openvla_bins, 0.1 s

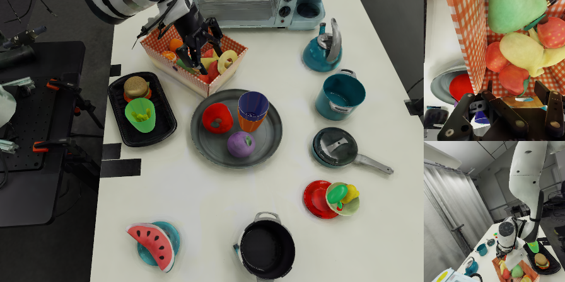R 2 -215 774, 46 64 62, 61 -73 31, 72. Camera 692, 0 -45 -89

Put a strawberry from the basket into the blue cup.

128 128 128 128 128 128 209
